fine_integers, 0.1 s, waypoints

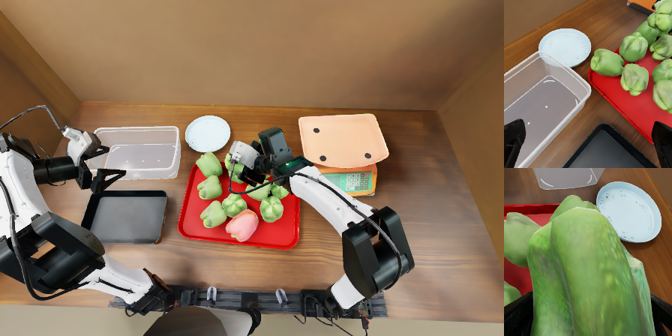R 382 29 165, 41 61 -68, 91 -33 26, 73. L 318 375 272, 54 -60 -59, -73 -69 3, 96. Camera -4 -12 845, 48 2 -88, 3 -100 0
38176,2867,16531,-21049,-16528,-11133,7298,31804,37480,27205,23077,-9762,11572,9600

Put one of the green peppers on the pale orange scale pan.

38332,-122,19627,-21710,-15300,-12346,6681,31889,37408,27201,23119,-9801,11519,9600
